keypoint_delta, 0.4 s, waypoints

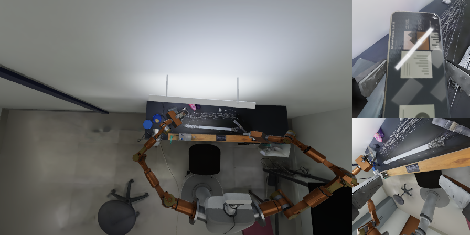R 627 1230 32, -52 84 14, 78 54 -31, 84. L 63 1435 237, 59 69 41, 58 -1 -81, 77. Camera 1507, 2 99 15, 100 -2 0

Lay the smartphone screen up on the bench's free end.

R440520579515508519489495477 L618453477465523527481500501
